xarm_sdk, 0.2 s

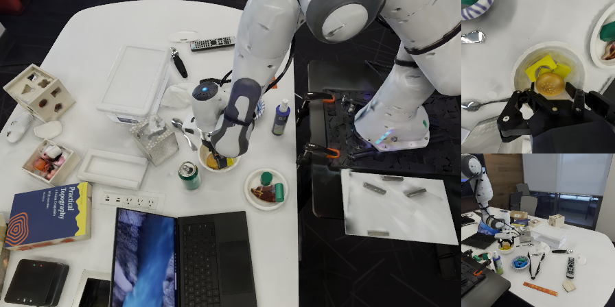R 507 84 34, -5 8 -100, -51 86 10, 79. Camera 416 544 994, 4 -45 -89, -100 -8 0
arm.set_servo_cartesian([506.7, 84.1, 34.0, 174.4, -0.1, -149.3])
arm.set_gripper_position(762)

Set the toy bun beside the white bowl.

arm.set_servo_cartesian([508.0, 85.2, 26.0, 174.3, 0.0, -149.7])
arm.set_gripper_position(760)
